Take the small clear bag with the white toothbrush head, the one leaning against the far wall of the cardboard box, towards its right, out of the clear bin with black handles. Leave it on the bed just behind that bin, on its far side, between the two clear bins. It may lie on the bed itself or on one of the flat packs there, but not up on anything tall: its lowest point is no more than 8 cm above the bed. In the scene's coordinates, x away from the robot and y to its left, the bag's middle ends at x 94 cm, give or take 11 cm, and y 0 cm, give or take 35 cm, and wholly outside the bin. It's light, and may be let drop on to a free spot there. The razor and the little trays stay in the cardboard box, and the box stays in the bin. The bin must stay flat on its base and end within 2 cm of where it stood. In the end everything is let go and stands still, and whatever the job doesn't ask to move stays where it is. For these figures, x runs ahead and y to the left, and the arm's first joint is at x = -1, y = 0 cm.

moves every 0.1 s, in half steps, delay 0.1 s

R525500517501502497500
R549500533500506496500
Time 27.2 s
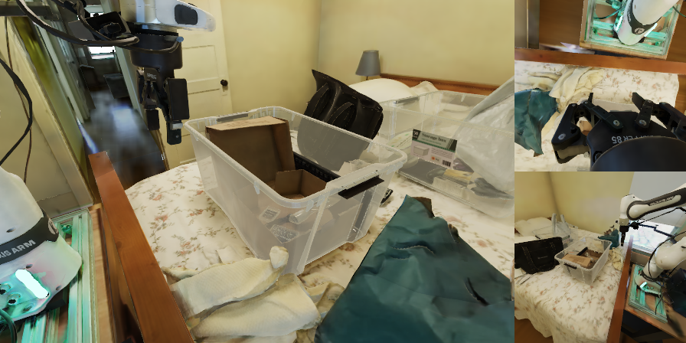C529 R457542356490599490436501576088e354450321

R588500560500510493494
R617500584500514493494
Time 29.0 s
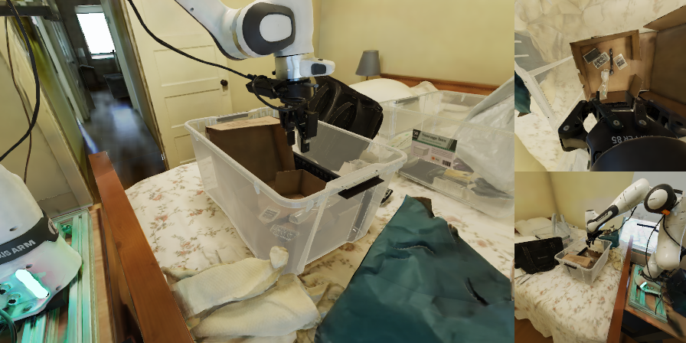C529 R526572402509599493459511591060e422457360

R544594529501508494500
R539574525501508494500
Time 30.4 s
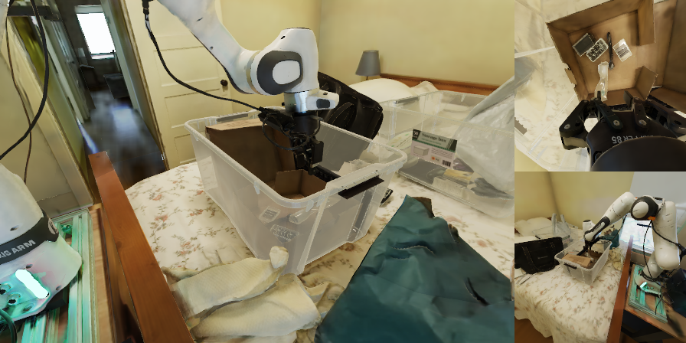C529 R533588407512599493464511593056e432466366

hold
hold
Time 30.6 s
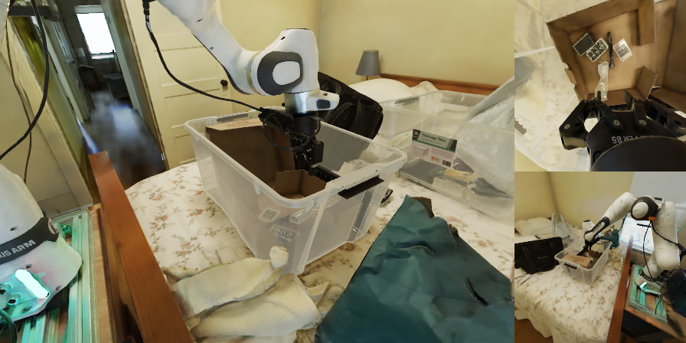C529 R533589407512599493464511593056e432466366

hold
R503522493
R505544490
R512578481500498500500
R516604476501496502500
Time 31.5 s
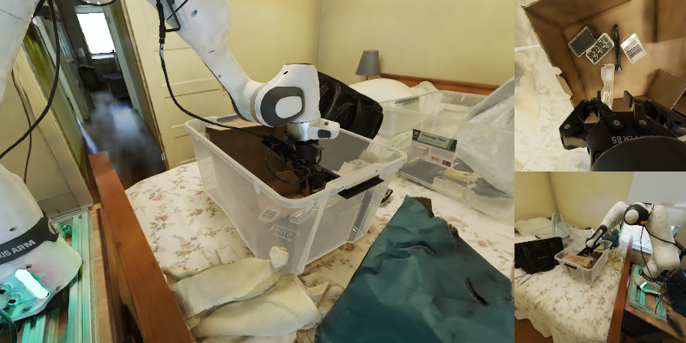C529 R535608403512599492465512593056e439475369

R518570495501494502500
R516558499503494501500
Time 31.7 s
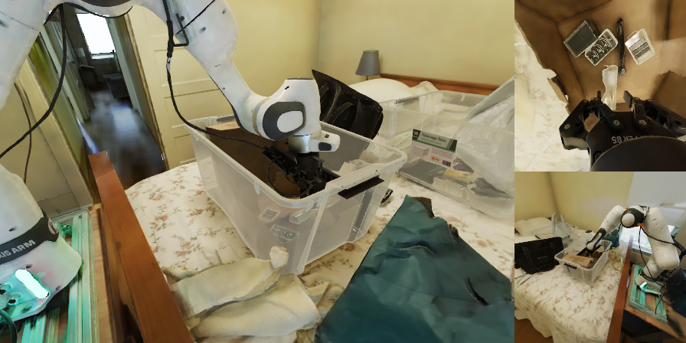C529 R536615402512599492465512593056e442479370

R516544499503494501500
R513536499503494501500
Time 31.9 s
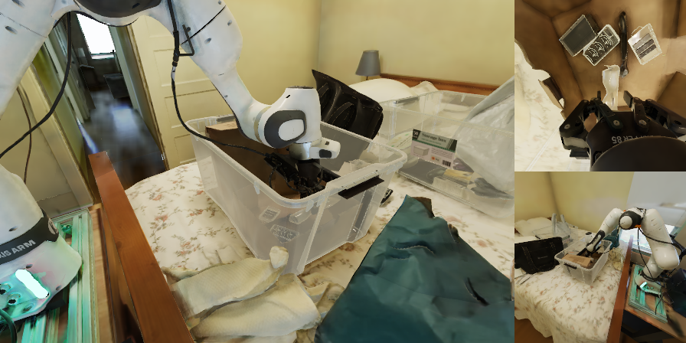C529 R537619402512599492465512593056e444482371

R511522498503494501500
R506512498503494501500
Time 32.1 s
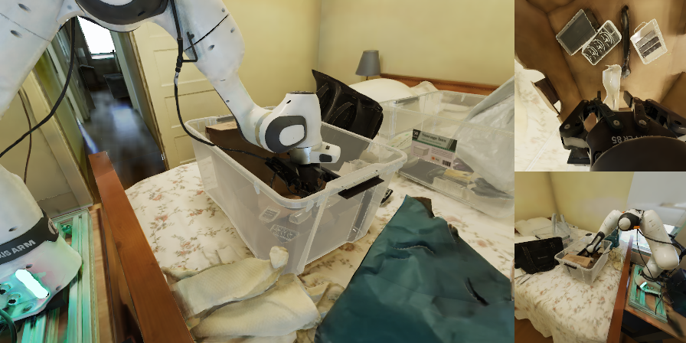C529 R537622402513599492465512593056e445484371

R504504500501494502500
R503500498502494503500
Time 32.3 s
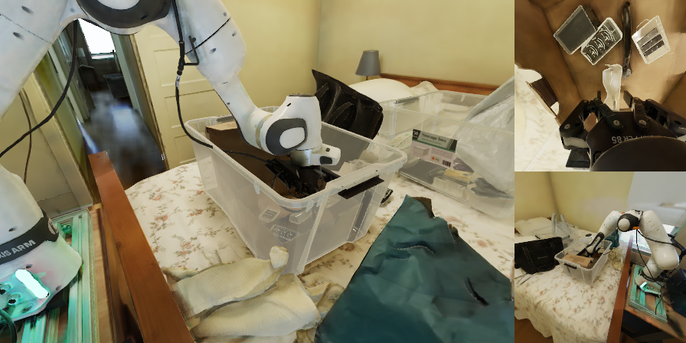C529 R538623402513599492465512593056e446485371

R503498498502494503500
R501500497502494503500
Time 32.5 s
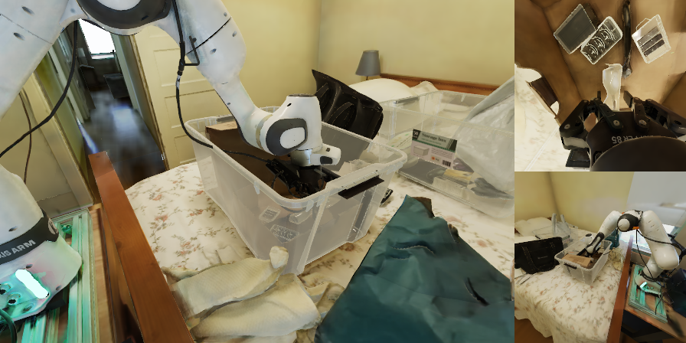C529 R538623402513599492465512593056e446485371

hold
R496502500
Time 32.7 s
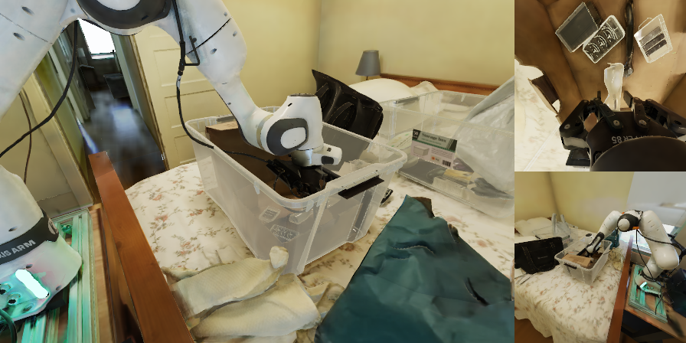C529 R539623401513599492463512592056e446485371

R495502503
R495500503
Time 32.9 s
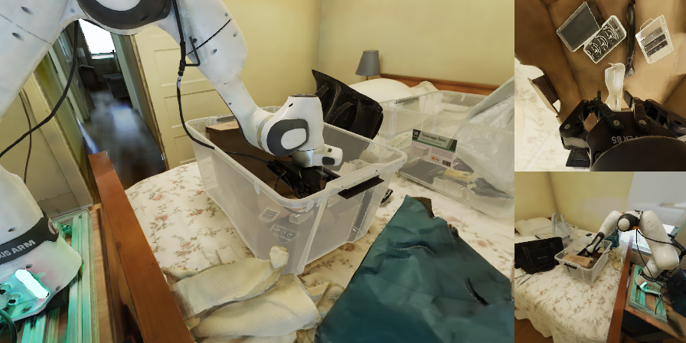C529 R539623401513599493462511592056e446485371

R497500502
hold
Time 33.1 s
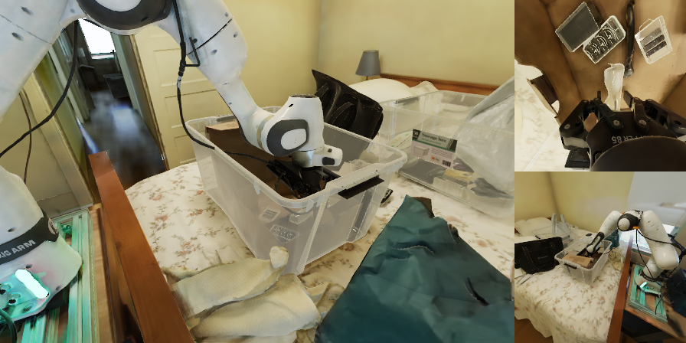C529 R538623402512599494462511592056e446485370

hold
hold
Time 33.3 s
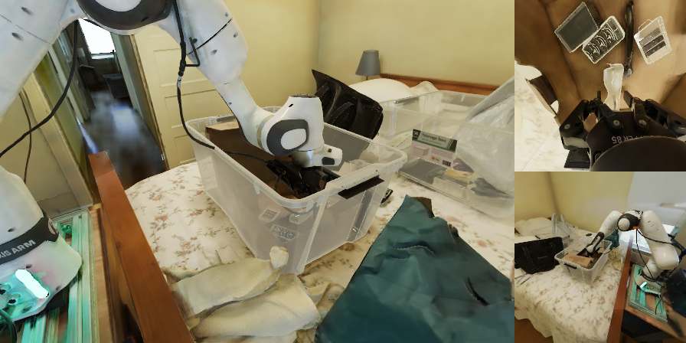C529 R538623402512599494462511592056e446485370

hold
R500498500500500500460
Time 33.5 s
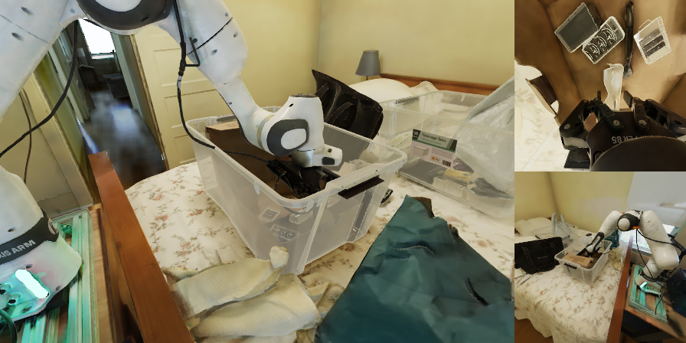C529 R538623402512599493462511592056e446485370

R500500500500500500460
R500500500500500500460
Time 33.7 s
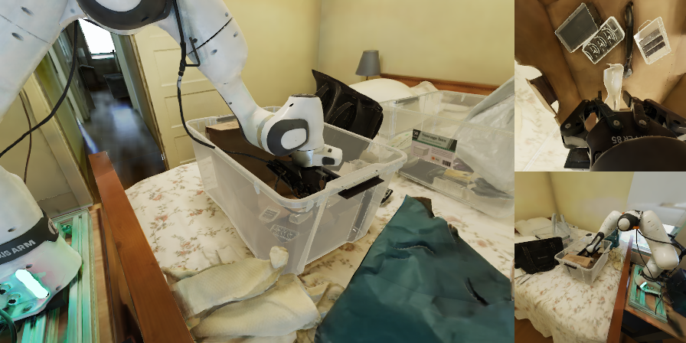C529 R538623402512599493462511592048e446485370

R499500498500500500460
R500500500500500500467
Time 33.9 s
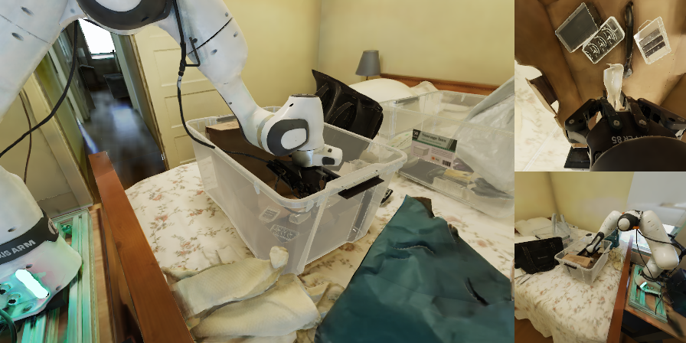C529 R538623402512599493462511592028e446485370

R500500500500500500477
R500500500500500500486
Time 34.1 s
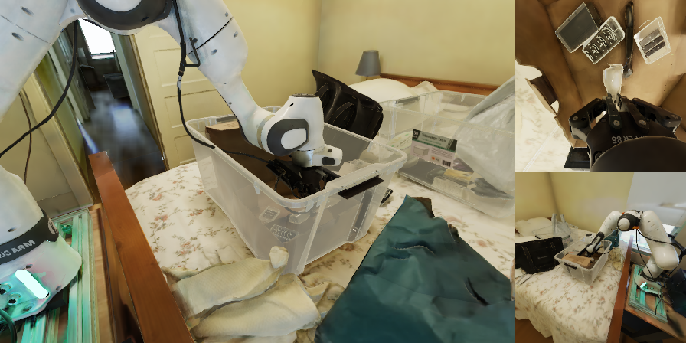C529 R538623402512599493462511592014e446485370

R500500500500500500486
R500500500500500500486
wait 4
R497478499
R494458502
R488410503
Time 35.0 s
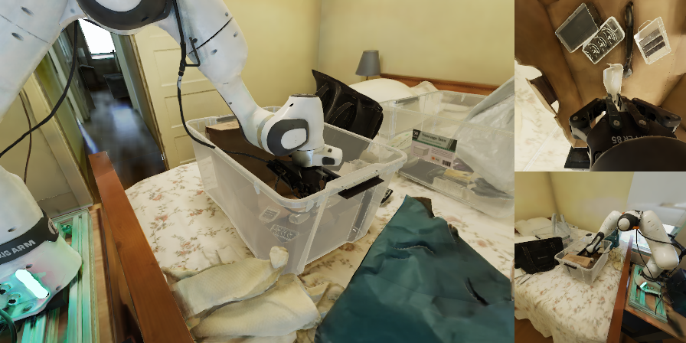C529 R538623402512599493462511592014e446485370

R481366503
R479334501501500497490
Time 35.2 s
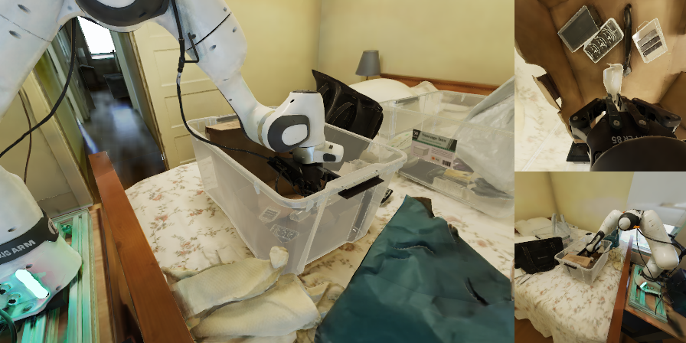C529 R539619402512599494462511592014e445483370

R475320497501500494490
R479320492504500491490
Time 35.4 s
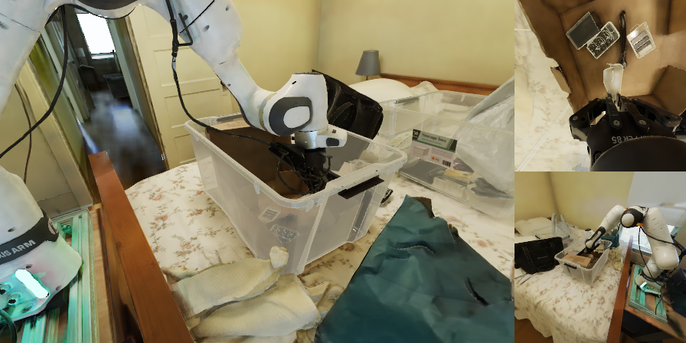C529 R540607403513599494463510592014e442477368

R483328487506502487490
R490334480508502486490
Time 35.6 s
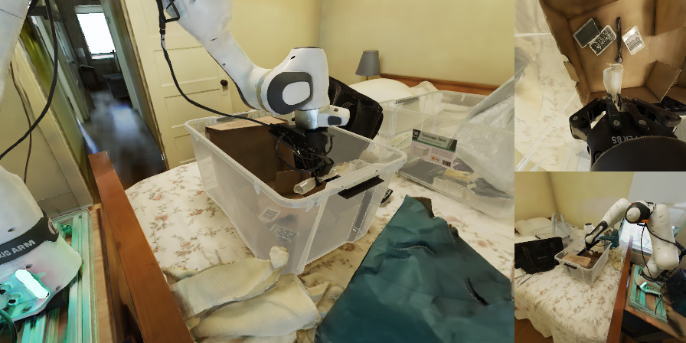C529 R541594404516599496463510592014e437470366

R495340477508502486490
R506344475509502485490
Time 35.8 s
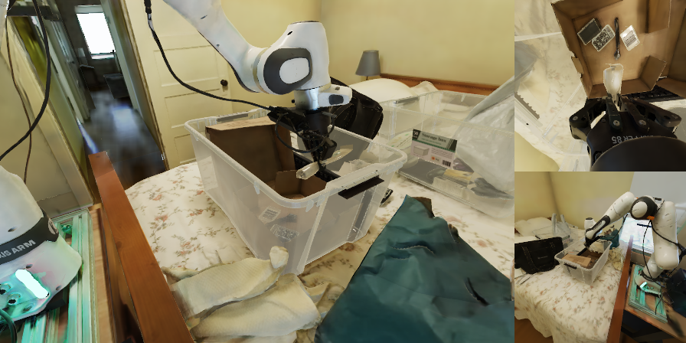C529 R542581404520598498464509593014e432465363

R514346477509502485490
R535356480510502482490
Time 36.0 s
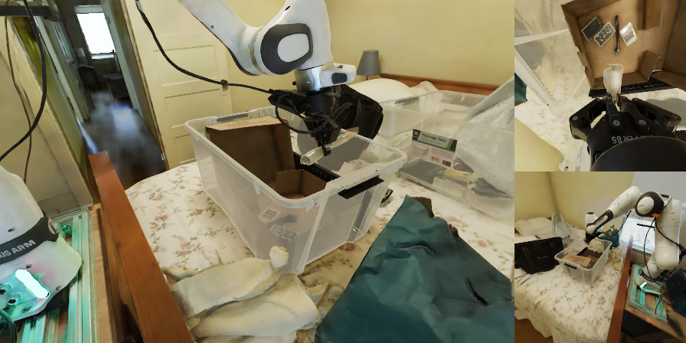C529 R544570403524597500465508593014e428461360

R553364483510502482490
R583384490510502479490
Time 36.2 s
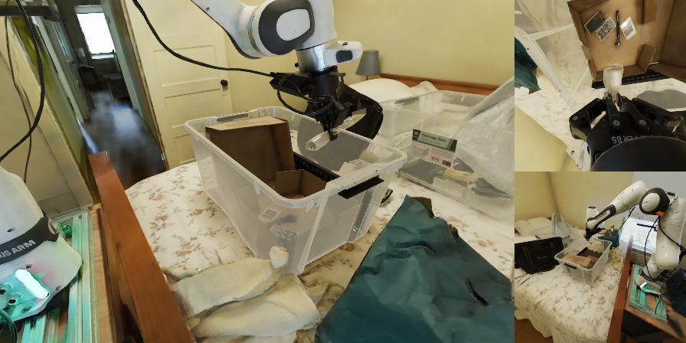C529 R547559402529596503466507594014e425458358

R609402492512502478490
R633430496514502477490
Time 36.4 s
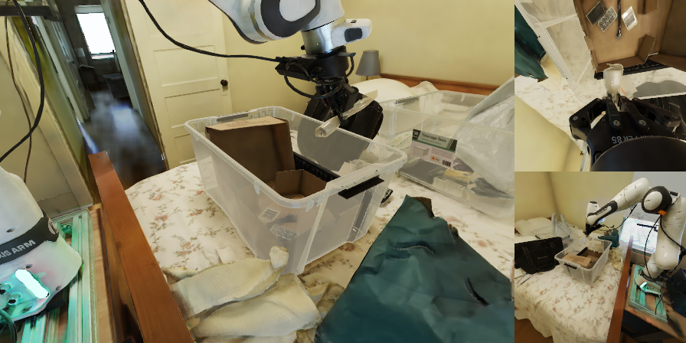C529 R553549401534594506467506594014e424457356

R653454502514502477490
R670480510513502475490
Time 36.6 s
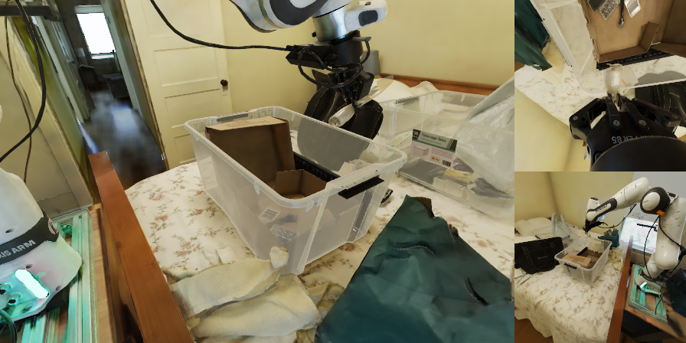C529 R561542400538592509468505594014e426458356

R682494517513502475490
R687512521513502473490
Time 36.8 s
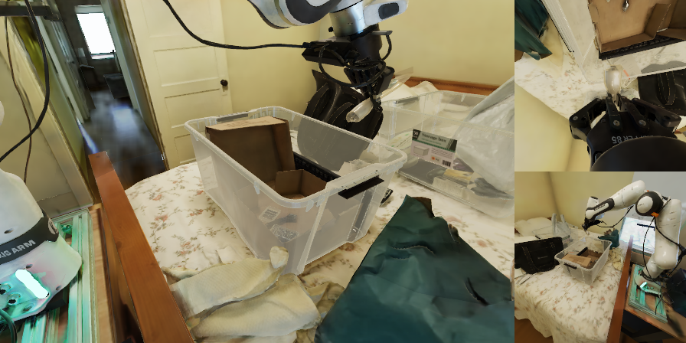C529 R571540400543590511469503595014e432462357

R689522522516502469490
R672554517513502475490
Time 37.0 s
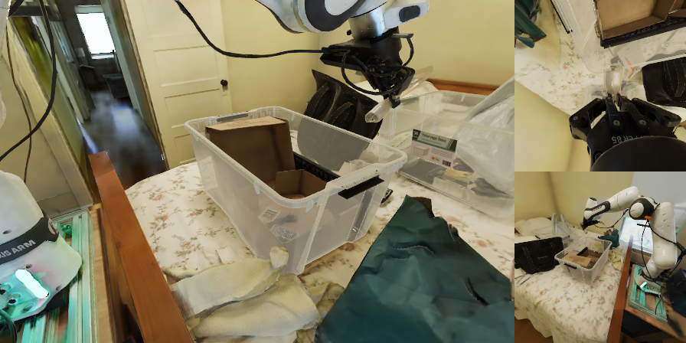C529 R583541400547587514469502595014e439469358

R652584512508502483490
R614604511505500490490
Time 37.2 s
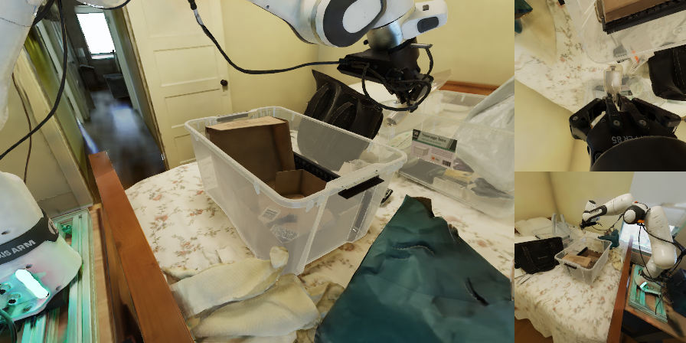C529 R593545400551585516470500595014e446478359

R584612513502500492490
R555600512501498494490
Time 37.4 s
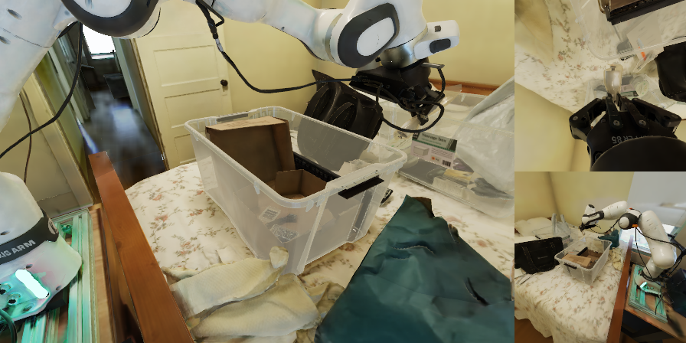C529 R600554400552584516471500596014e452488359

R539582513501498494490
R531560511501498494490
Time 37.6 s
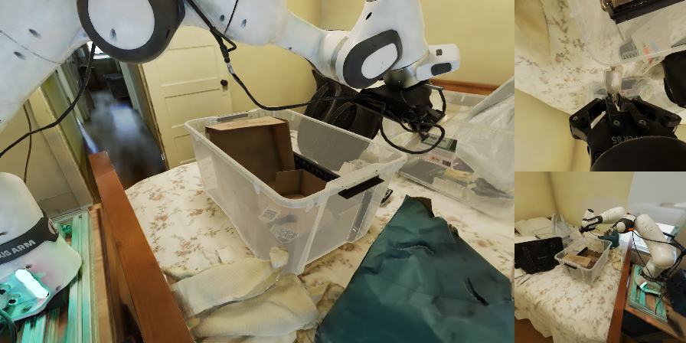C529 R603563400551585516471500596014e456496360

R525548510502498492490
R523526509502498492490
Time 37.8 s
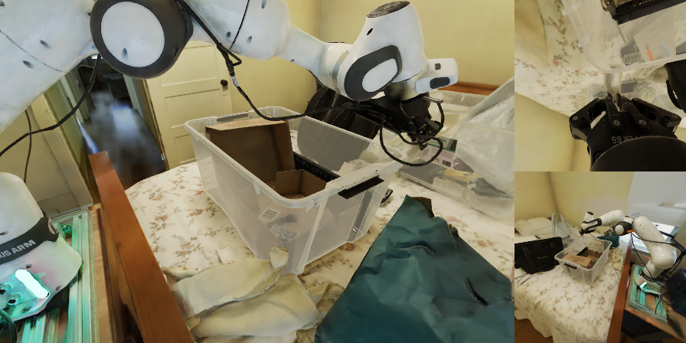C529 R604569400551585516471500596014e457500360

R518510510502498492490
R515496509502500492490
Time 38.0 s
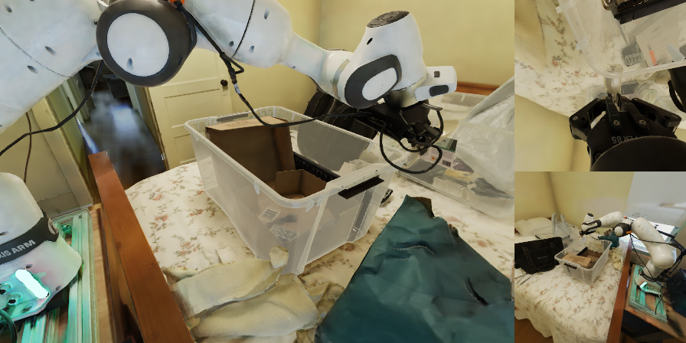C529 R605572400551585516471500596014e458502360

R514490510502500492490
R511490510501500494490
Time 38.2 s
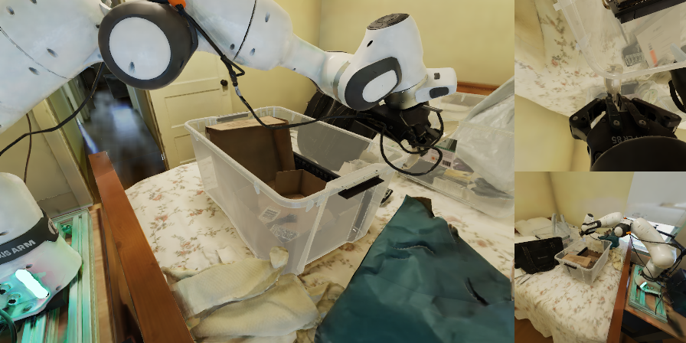C529 R605572400551584516471500596014e458503360

R511494510
R508496509
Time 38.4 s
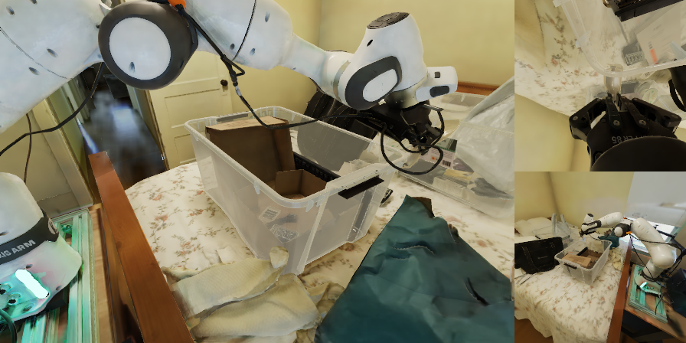C529 R606571400552584516471500596014e458503360

R506500506
R503502505
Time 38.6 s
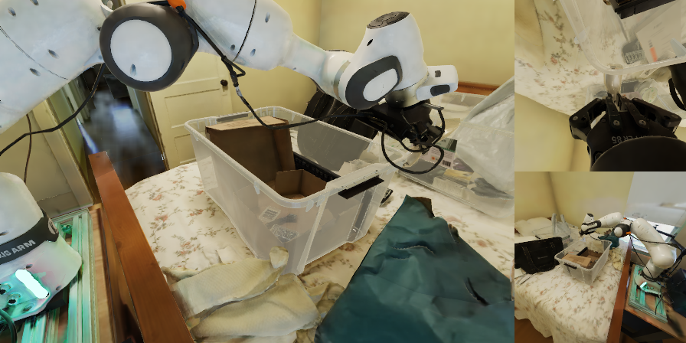C529 R606571401553583516471500596014e458504360

hold
hold
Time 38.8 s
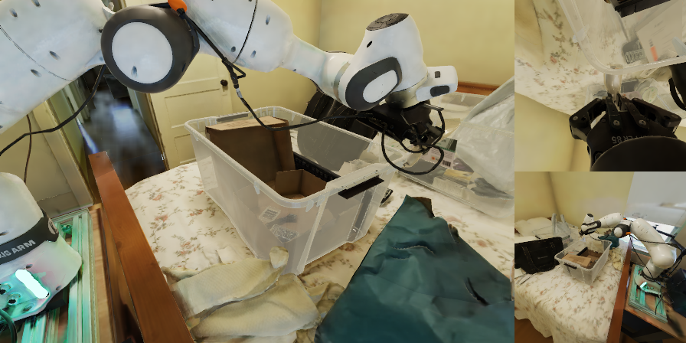C529 R607571401553583516471500596014e459504360

hold
hold
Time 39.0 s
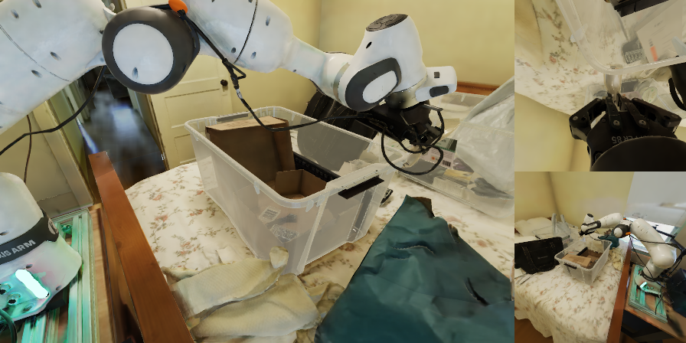C529 R607571401553583517470500596014e459505360

hold
hold
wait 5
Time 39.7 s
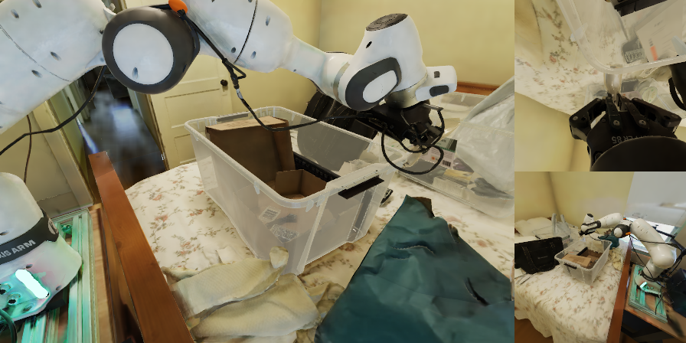C529 R607571401553583516470500596014e459505360

hold
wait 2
R497500499500500500535
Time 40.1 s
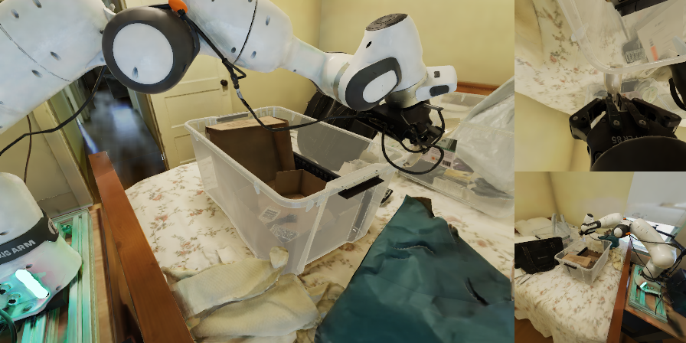C529 R607571401553583516470500596014e459505360

R497500499500500500535
R497500499500500500534
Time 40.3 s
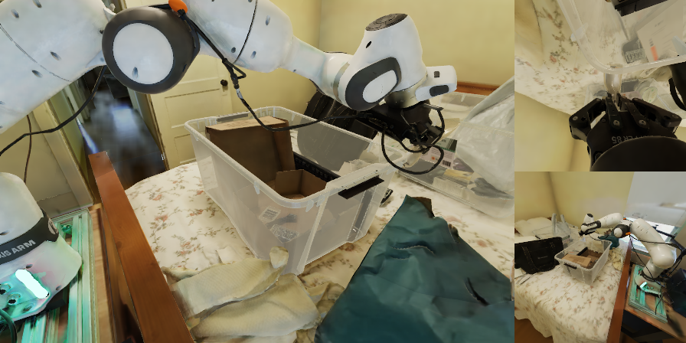C529 R607571401553583516470500595019e459505360

R497500499500500500524
R497500499500500500515
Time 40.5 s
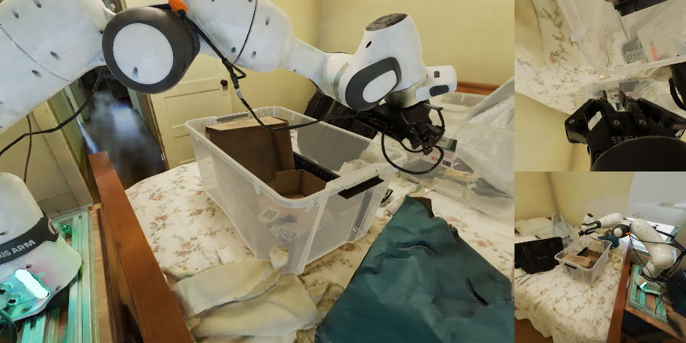C529 R607571401553583516470500595037e459505360

R497500499500500500506
hold
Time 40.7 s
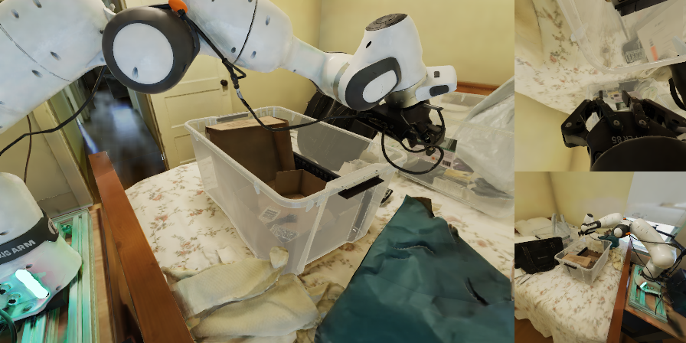C529 R607571401553583516470500595048e459505360

hold
hold
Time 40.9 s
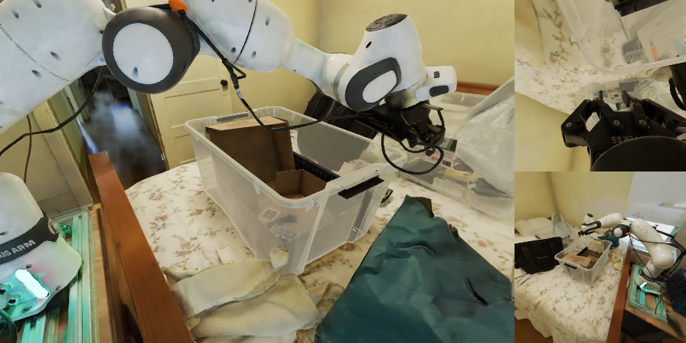C529 R607571401553583516470500595048e459505360

hold
hold
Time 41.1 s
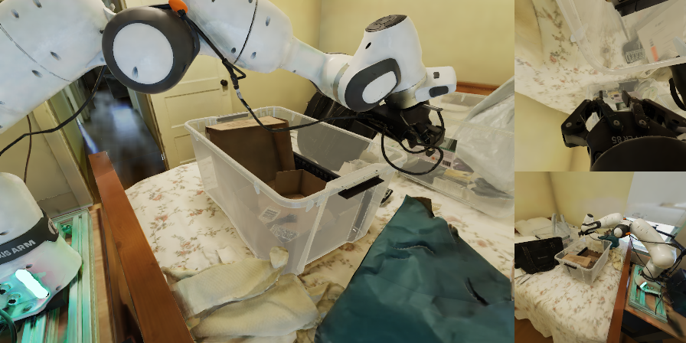C529 R607571401554583516470500596048e459505360

hold
hold
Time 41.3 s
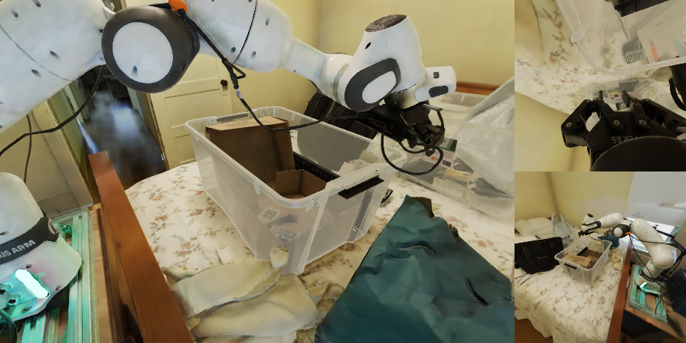C529 R607571401554583516470500596048e458504360

R489478498500500500514
R480458494500500500514
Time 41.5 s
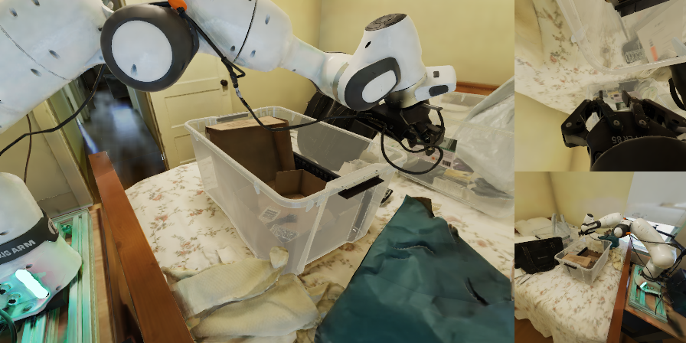C529 R606571401554583516470500596050e458504360

R462426489500500500536
R445400485499500503527
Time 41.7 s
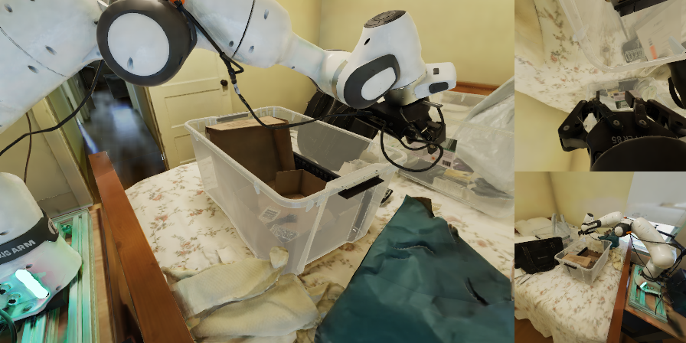C529 R606568401554582516471500596061e457501360

R437392483499500503525
R432396482499500503517
